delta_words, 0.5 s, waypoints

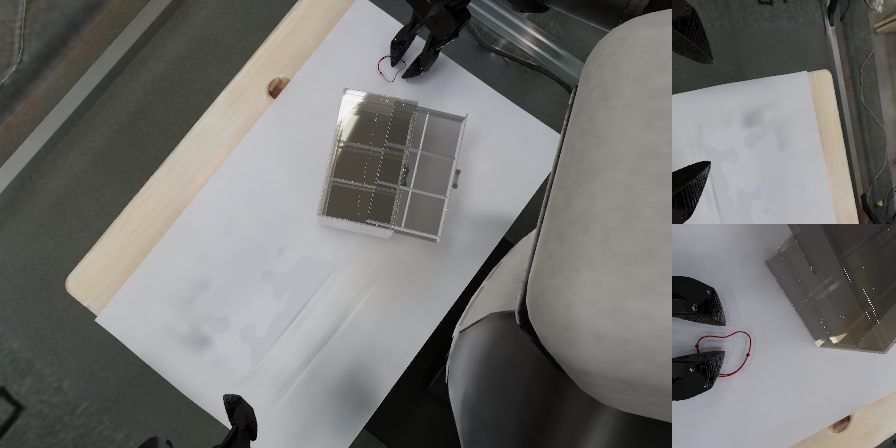R 125 969 458, -41 85 -33, -64 -1 77, 26. L -194 782 -146, -34 83 44, 79 0 62, 92. Camera 981, 0 99 16, 100 0 0

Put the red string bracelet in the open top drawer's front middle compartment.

R right 2 up 1 near 1 tipaway 0 close 26
